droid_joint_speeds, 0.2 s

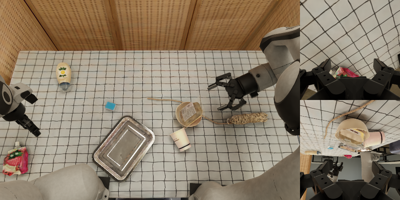R joints -3 19 -20 -129 44 88 -27, 378 -235 153, -33 83 -45, -92 -38 -2, 85. L joints 26 -5 18 -157 15 135 15, 217 491 99, -30 -7 -95, -45 -87 21, 85. Camera 62 5 866, 38 2 -93, 7 -100 1

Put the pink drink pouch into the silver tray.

[0.00, 0.00, 0.00, 0.00, 0.00, 0.00, 0.00, 0.00, 0.16, -0.02, 0.08, -0.03, 0.19, -0.05, -0.32, 0.00]
